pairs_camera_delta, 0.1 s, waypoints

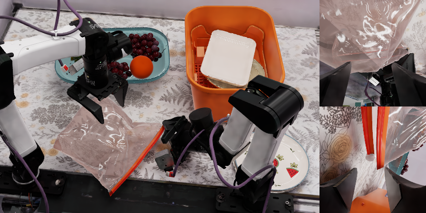R 22 72 1423, -75 -1 66, -39 -79 -46, 50. L -136 11 1319, -3 64 77, 64 -58 51, 71. Camera 1145, 0 -67 -74

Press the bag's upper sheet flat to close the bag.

R: position x=-6 y=-23 z=-11 rotation rx=+4.6 ry=-2.2 rz=+2.3 grip=-1 | L: position x=-11 y=+2 z=-3 rotation rx=-0.3 ry=-1.7 rz=+0.6 grip=-1
